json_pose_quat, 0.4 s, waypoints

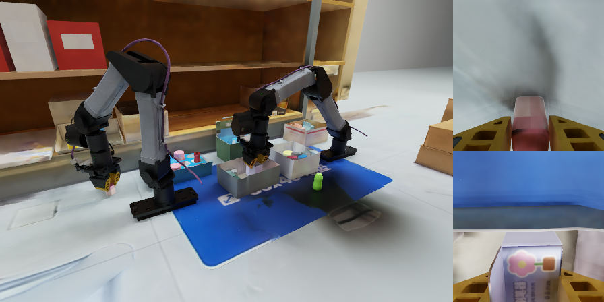R 22 51 57, 14 0 -99, 6 -100 1, 30. L 161 548 31, 0 -1 -100, 71 -70 0, 22. Camera -624 524 449, 81 -44 -39, -48 -88 0
{"right": {"position": [0.022, 0.051, 0.057], "rotation": [0.004, 0.997, 0.030, 0.068], "gripper": 0.030}, "left": {"position": [0.161, 0.548, 0.031], "rotation": [0.003, 0.923, 0.386, -0.002], "gripper": 0.022}}

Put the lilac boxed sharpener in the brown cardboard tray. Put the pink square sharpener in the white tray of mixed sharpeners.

{"right": {"position": [0.021, 0.045, 0.079], "rotation": [0.016, 0.997, 0.031, 0.067], "gripper": 0.028}, "left": {"position": [0.161, 0.548, 0.033], "gripper": 0.020}}
